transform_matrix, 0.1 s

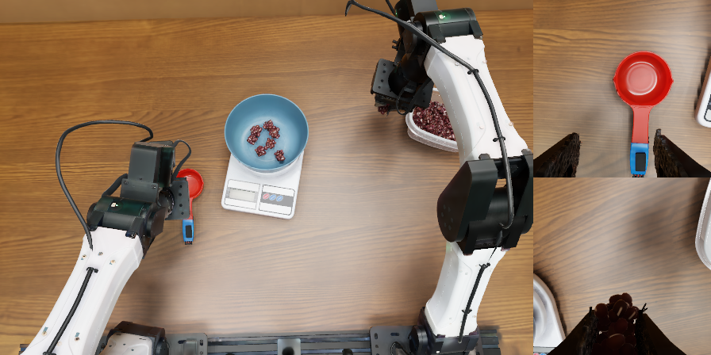R 436 -199 157, 10 10 -99, -28 -95 -12, 18. L 281 216 127, 44 5 -89, 4 -100 -3, 47. Camera 26 31 913, 33 0 -94, -3 -100 -1
right matrix: 0.956 -0.276 0.102 0.436 -0.286 -0.953 0.100 -0.199 0.069 -0.124 -0.990 0.157; gripper: 0.018
left matrix: 0.895 0.037 0.445 0.281 0.018 -0.999 0.046 0.216 0.446 -0.033 -0.895 0.127; gripper: 0.047

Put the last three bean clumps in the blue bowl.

right matrix: 0.982 -0.136 0.131 0.435 -0.148 -0.986 0.080 -0.169 0.118 -0.098 -0.988 0.163; gripper: 0.005
left matrix: 0.961 0.042 0.274 0.288 0.040 -0.999 0.012 0.202 0.275 -0.001 -0.962 0.116; gripper: 0.045
